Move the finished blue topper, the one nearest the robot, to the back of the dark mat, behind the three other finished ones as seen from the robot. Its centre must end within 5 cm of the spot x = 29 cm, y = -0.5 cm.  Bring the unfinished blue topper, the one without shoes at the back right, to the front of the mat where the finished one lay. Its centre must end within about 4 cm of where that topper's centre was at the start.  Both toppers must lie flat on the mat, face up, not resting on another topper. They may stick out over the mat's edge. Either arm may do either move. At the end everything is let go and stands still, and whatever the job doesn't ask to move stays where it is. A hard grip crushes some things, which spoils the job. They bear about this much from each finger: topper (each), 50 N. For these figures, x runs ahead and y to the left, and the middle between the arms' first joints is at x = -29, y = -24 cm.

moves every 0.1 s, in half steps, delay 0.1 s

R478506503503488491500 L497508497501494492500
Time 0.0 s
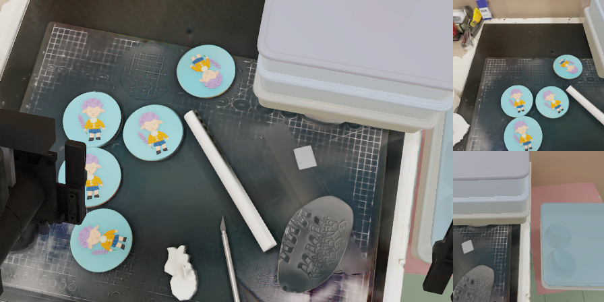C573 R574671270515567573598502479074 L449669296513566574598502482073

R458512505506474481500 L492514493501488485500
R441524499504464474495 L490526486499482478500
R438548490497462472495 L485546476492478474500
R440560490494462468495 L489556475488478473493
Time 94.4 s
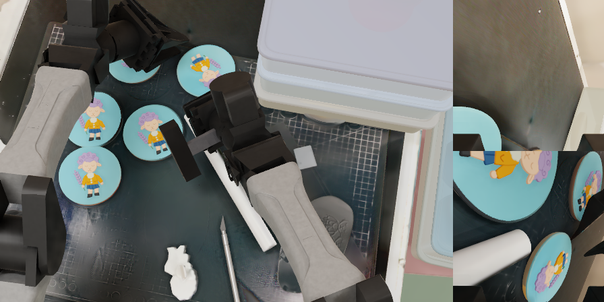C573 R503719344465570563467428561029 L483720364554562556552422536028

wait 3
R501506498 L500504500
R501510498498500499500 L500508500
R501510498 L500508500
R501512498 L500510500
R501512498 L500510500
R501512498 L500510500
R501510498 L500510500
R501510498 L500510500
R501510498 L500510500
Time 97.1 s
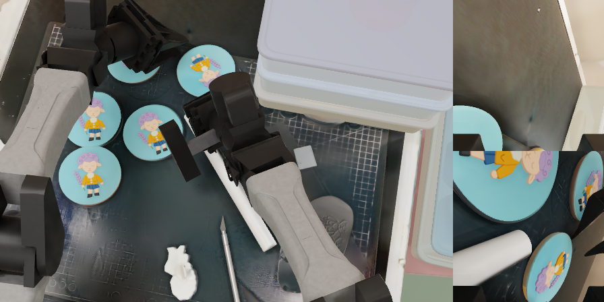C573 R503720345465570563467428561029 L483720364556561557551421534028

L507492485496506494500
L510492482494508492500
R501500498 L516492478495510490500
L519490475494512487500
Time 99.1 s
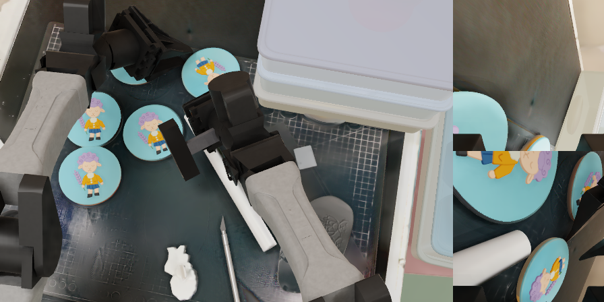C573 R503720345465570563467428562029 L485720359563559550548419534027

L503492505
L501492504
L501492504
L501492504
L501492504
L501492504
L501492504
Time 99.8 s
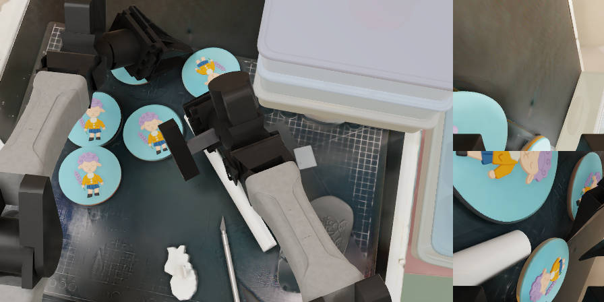C573 R503720345465570563467428562029 L485720360563559551548419534027

L501492503
L502492501501502496500
L505492497500504494500
L508494494500506494500
L510494491501508492500
L510494489499510489500
L513494485499510489500
L513494485499510489500
L513496485499510489500
L511496485497510489500
L511496485497510489500
L511496485497510491500
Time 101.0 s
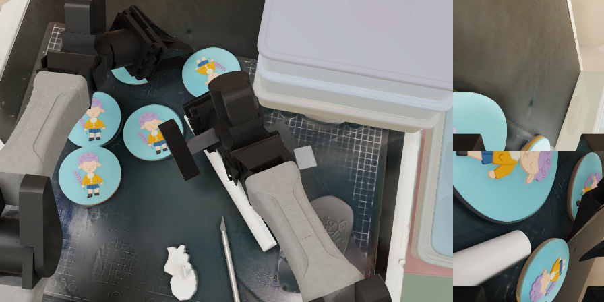C573 R503720345465570563467428562029 L485720360563559551548419534028

L511496485497510491500
L511494485497510491500
L511496485499510491500
L513496487499508491500
L513498487498508493500
L512500489497506495500
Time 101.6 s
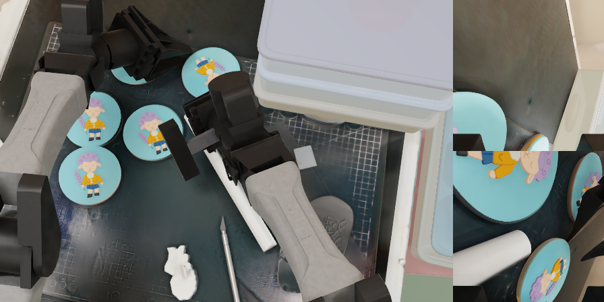C573 R503720345466570563467429562028 L485719359566557550546418533028

L511500491
L511502491
L513502494
L511502493
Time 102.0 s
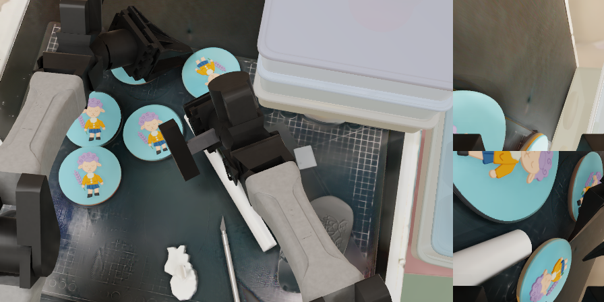C573 R503720344466570563467429562028 L485719359567556549546417532028

L510502495
L510504495
L510504495
L510502495
L510502495
L510504495
L510502495
R499498502501500498500 L511504493
R501496503 L513502492499504497500
R499492504 L513500492
R496488505 L511498493
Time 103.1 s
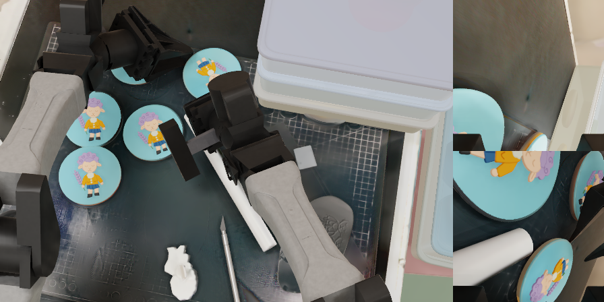C573 R504720344467571562467430563028 L485719358568555548545417532028

R492482506 L508494496
R487478506 L503492499499498504500
R480474508506496502500 L497488501499494508500
R473470510507496504500 L494482506503490511500
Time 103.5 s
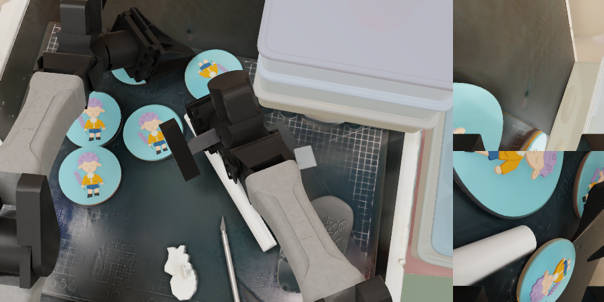C573 R505720343469573561467432565028 L486719357569556546545417533028

R466466514509494505500 L487476513505488516500
R457462515513492506500 L480468516506484519500
R446458518514492509500 L471462524509480522500
R437456519514490509500 L465456528513478525500
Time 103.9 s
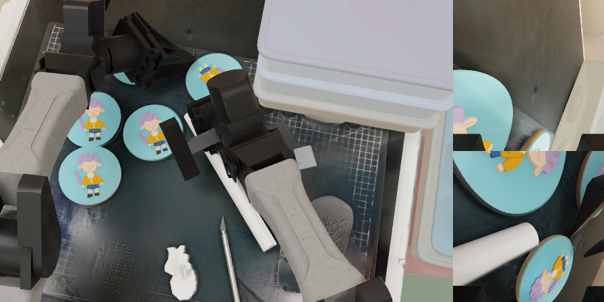C573 R505720343471575560468433567029 L486719355567559545547420537028

R425454521514488509500 L456458532515476524500
R417452521516486510500 L447462533518476523500
R409450520516486510500 L439470532516478520500
R403450520515484511500 L432476534513480517500
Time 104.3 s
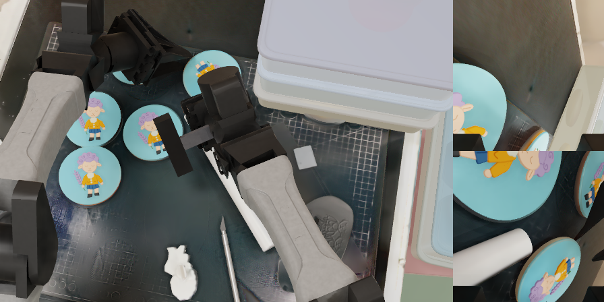C573 R504720344475576560468435569029 L484717356561562549550422537028

R395450517518482515500 L425478534512482515500
R389450516520480517500 L420478532512482515500
R392450512521478520500 L422478531513484513500
R394452513520478522500 L423480529511484512500
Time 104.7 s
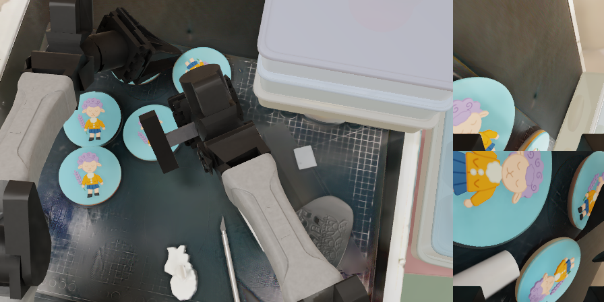C573 R498720345475575562468434568030 L479717357560562551550422537028

R401452513520478522500 L430478527511486512500
R405454512518478521500 L434478526511486512500
R410456510519478519500 L439482526511486512500
R412458511517478518500 L441484525511486512500
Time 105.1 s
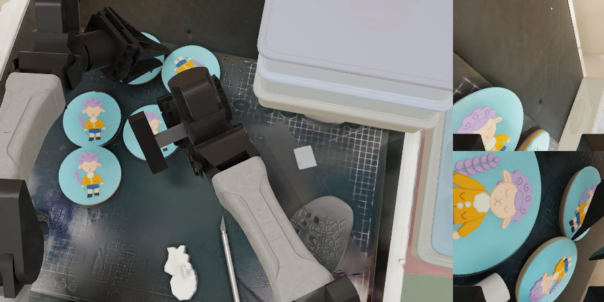C573 R494720346473572564470431565030 L475717357559562552550421537028

R415462507515476518500 L443488525510486514500
R418462506515478518500 L446490524510486514500
R420464507515478518500 L447490526510484514500
R420468505514478515500 L446492528510482514500
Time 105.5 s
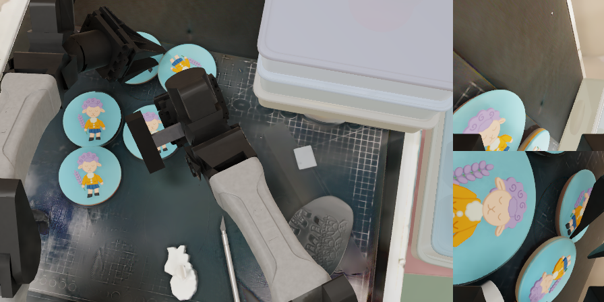C573 R493720346472571565471429564030 L473717358559561552550421536028

R423468502512478515500 L444490530512480515500
R425468502512478515500 L440490535512478515500
R425468502512478515500 L434490539511476516500
R425470502512478515500 L426488545513474517500
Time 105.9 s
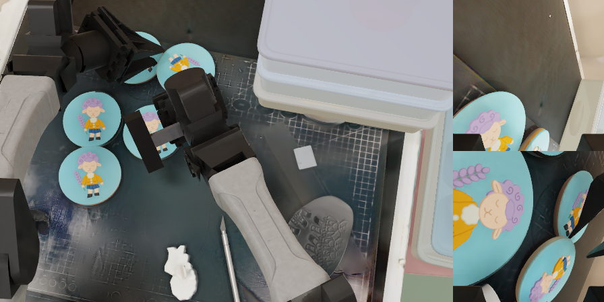C573 R493720346471570565471429564030 L473717358559560554549420535028

R425470502512478515500 L422488550515472520500
R430470502511478512500 L418488550515470520500
R441458499509480511500 L421478545511472518500
R458450499508484509500 L430468540509474516500
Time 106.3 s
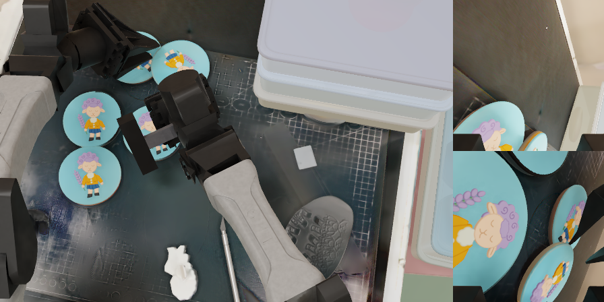C573 R486719346465568565470427561030 L470717361556559558550420533028

R482432498507490504500 L432448538508476515500
R501414498508496503500 L435424544508478513500
R502414501509496503500 L438424547513480513500
R503416503511498504500 L439434551519480513500
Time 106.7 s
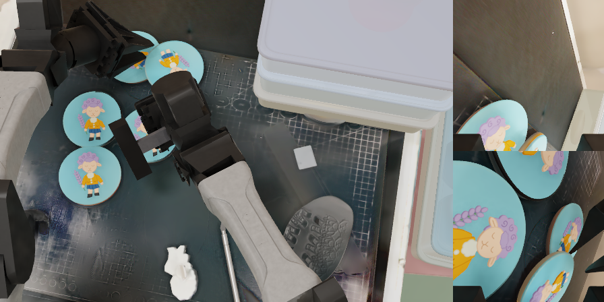C573 R483719344461568562469427561030 L469713360556561556550421537028

R514418509512502502500 L436456546516478516500
R525422513511506499500 L432466545515476518500
R533422515511508497500 L432466545515476518500
R532422517511508497500 L432466547515476518500
